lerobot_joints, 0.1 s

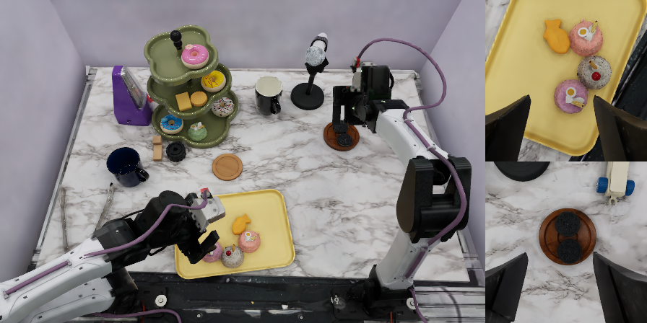R joints 3 103 80 -21 1 0, 477 -276 131, 71 4 -71, 5 -100 0, 74. L joints -51 44 27 -23 7 5, 141 104 102, 38 -67 -64, -87 -50 1, 72. Camera -165 16 955, 51 0 -86, 1 -100 0
{"right_j1.pos": 3.4, "right_j2.pos": 103.4, "right_j3.pos": 79.5, "right_j4.pos": -20.7, "right_j5.pos": 0.8, "right_j6.pos": -0.4, "right_grip.pos": 87, "left_j1.pos": -51.4, "left_j2.pos": 43.5, "left_j3.pos": 26.9, "left_j4.pos": -22.9, "left_j5.pos": 7.1, "left_j6.pos": 5.0, "left_grip.pos": 84}

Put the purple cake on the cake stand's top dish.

{"right_j1.pos": 3.4, "right_j2.pos": 103.4, "right_j3.pos": 79.5, "right_j4.pos": -20.7, "right_j5.pos": 0.8, "right_j6.pos": -0.4, "right_grip.pos": 87, "left_j1.pos": -54.0, "left_j2.pos": 44.4, "left_j3.pos": 23.5, "left_j4.pos": -19.8, "left_j5.pos": 7.0, "left_j6.pos": 6.7, "left_grip.pos": 85}
